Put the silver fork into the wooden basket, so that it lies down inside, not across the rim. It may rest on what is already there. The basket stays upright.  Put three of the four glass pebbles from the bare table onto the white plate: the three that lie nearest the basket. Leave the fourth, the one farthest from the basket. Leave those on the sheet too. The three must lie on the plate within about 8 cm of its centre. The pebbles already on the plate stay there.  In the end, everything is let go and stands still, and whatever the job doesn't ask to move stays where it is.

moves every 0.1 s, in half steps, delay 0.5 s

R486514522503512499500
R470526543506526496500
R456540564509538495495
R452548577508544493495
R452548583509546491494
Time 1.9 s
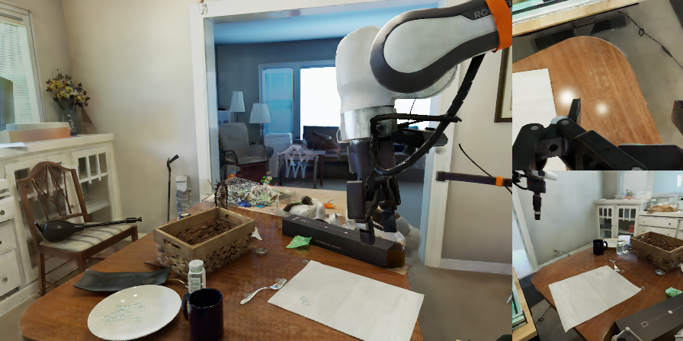C511 R554558378510598481431494428084e647474328

R448546586509546491500
R445542587509546491500
R443540588509546491500
R443540588509548491495
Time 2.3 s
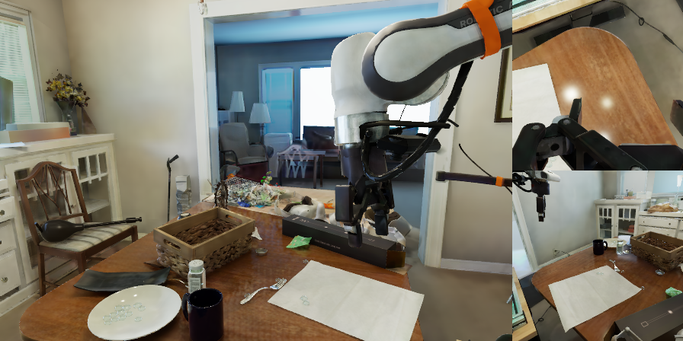C511 R550561382508598483424495436081e643472329

R443540588510548493495
R445542589510546493494
R445542587510546493500
R445542587508546493500
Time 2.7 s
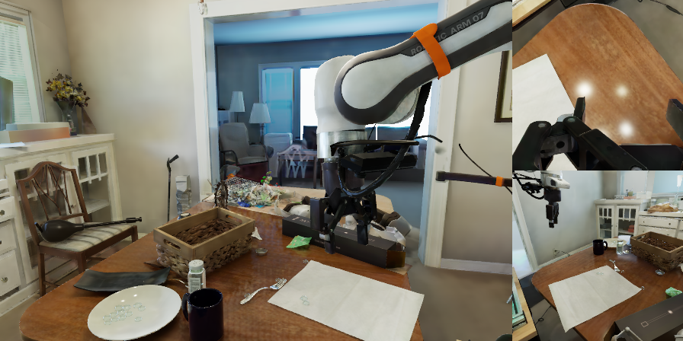C511 R543568393507599485411499454076e631467335

R445542589508546493500
R443544588508548493495
R442544590509548495495
R443546588509546495495
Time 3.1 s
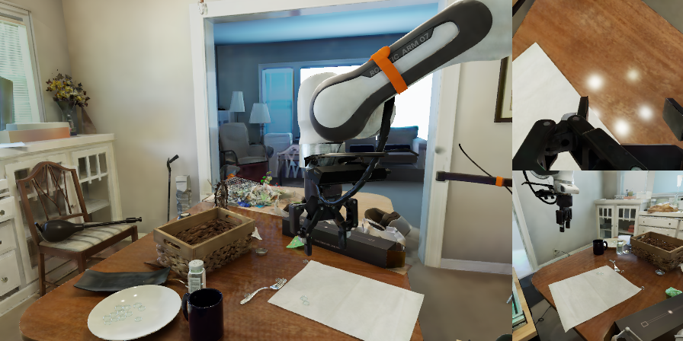C511 R535575404505599488403502475070e619464342

R443546588509546495500
R445544589507546494495
R443544588506546496500
R442544590508548497500
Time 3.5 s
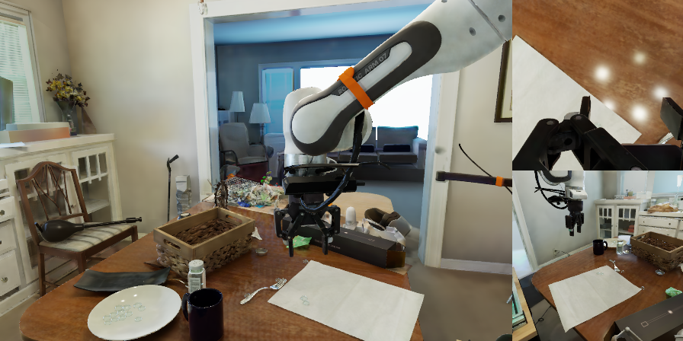C511 R528581415504599490400504497065e608464351

R442546590508548497500
R442546590507548499500
R444546591507546499500
R445548594507546499500
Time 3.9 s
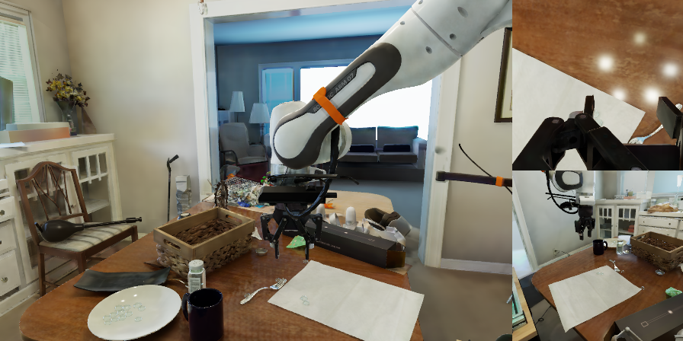C511 R522587424503600492402505517061e599465359

R445548594507546499500
R444550591507548499500
R446548585507544499500
R456538568504534500500
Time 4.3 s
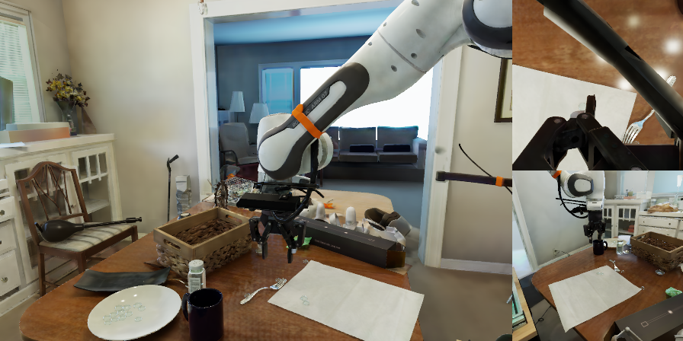C511 R513595436502600495409504541058e589470369

R464536556504528500500
R468532547504522500500
R471528540504520500500
R474524534503516499500
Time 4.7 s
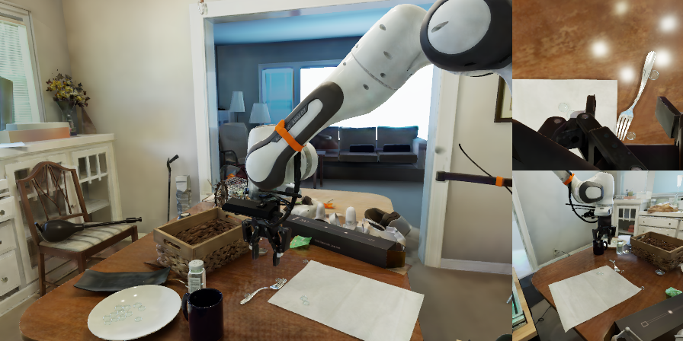C511 R506601447501600497421502561058e581476377

R478520530503514499500
R482514525503512499500
R487512520502508501500
R488514517502506501500
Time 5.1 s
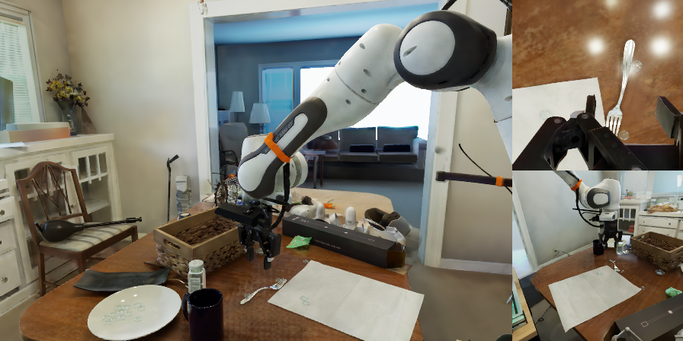C511 R502607454500600499429501571058e575481383

R489516515
R490518513
R490514513
R491508511
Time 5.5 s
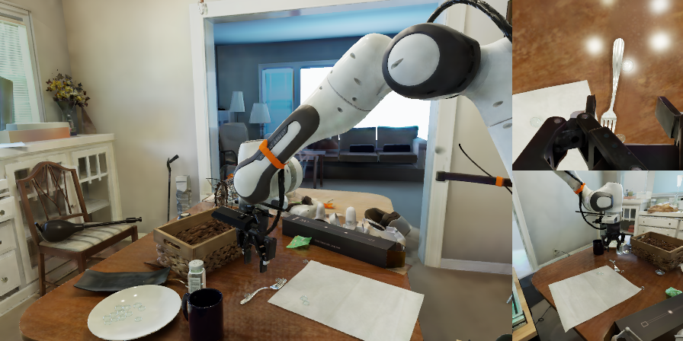C511 R500611457501600499433501574058e572484385

R491502511
R491498509
R491498509
R492498507
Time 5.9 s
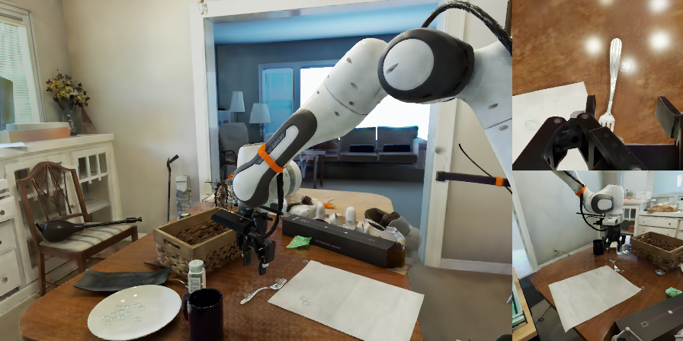C511 R499613457501600499433501575058e571485386

R495498506
R496500505
hold
hold
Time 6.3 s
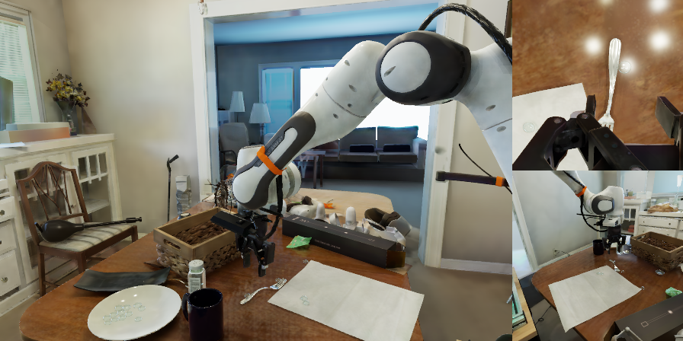C511 R499614458501600499434501575058e571486387

hold
hold
hold
hold
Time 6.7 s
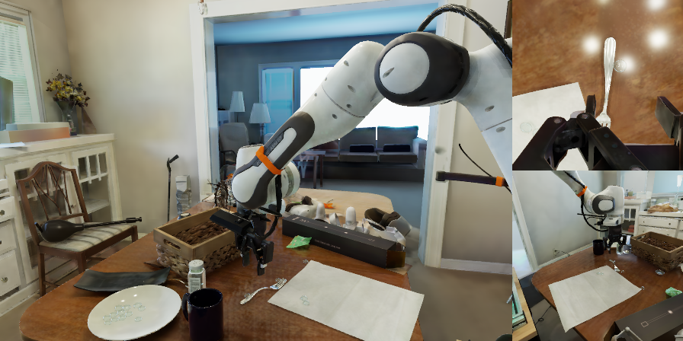C511 R498614459500600500435500576058e570486387

R507524494500502500473
R513544491500506500473
R516558488500506500477
R519562487500506500486
R516552488500506500495
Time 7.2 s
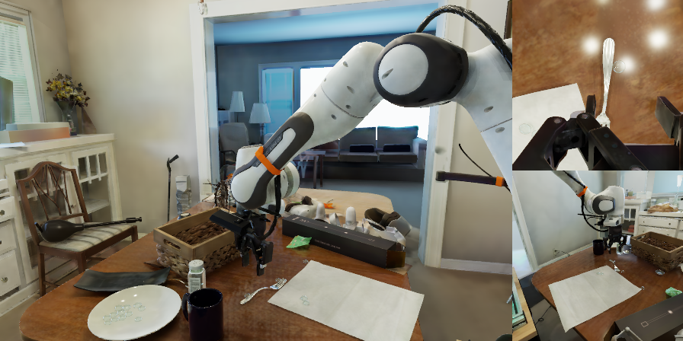C511 R498614459500600500435500576058e570487387

R513540491
R510528493
R508522493
R506520492
